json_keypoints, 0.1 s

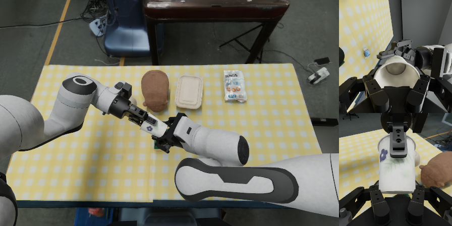R 444 -1 196, 38 69 -62, 88 -48 0, 50. L 457 20 231, -46 -86 -24, -11 -21 97, 69. Camera 234 -42 864, 39 0 -92, -3 -100 -1
{"right": {"points": [399.1, -83.6, 269.9, 413.6, 15.9, 195.7, 474.7, -17.4, 195.7]}, "left": {"points": [512.0, 122.7, 260.3, 452.2, 10.4, 274.7, 462.0, 29.6, 187.9]}}

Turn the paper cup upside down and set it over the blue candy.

{"right": {"points": [398.9, -83.9, 269.9, 413.6, 15.6, 195.8, 474.7, -17.8, 195.8]}, "left": {"points": [511.5, 124.2, 259.2, 450.7, 10.4, 281.3, 462.9, 32.4, 179.4]}}
